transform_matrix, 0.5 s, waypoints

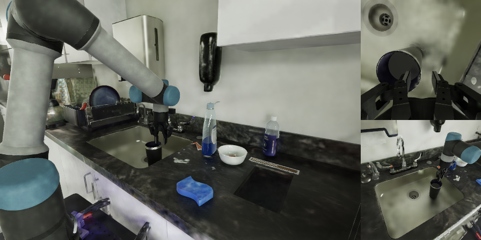R 538 120 43, -3 4 -100, 30 -95 -5, 36. Camera -52 -486 382, 75 60 -27, 62 -78 -2
matrix: 0.953 0.301 -0.026 0.538 0.301 -0.953 0.042 0.120 -0.012 -0.048 -0.999 0.043; gripper: 0.036

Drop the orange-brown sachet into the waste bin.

matrix: 0.594 0.802 -0.070 0.648 0.793 -0.598 -0.114 0.020 -0.134 0.012 -0.991 0.078; gripper: 0.048
